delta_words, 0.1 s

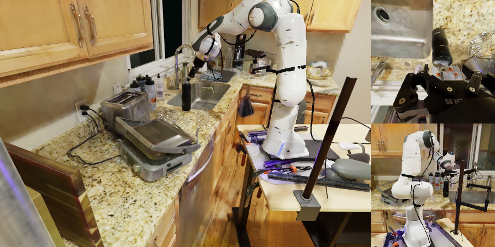R 29 402 1386, -44 88 15, -32 0 -95, 83. Camera 639, 0 48 88, 100 0 0

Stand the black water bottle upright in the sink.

R left 3 down 9 away 4 tipaway 0 open 1
